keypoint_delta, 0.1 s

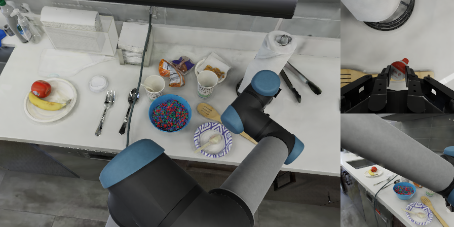R 306 848 438, 13 98 16, 77 0 -64, 24. Camera 950, 0 89 46, 100 0 0

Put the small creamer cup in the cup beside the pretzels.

R489474500521499486484499516
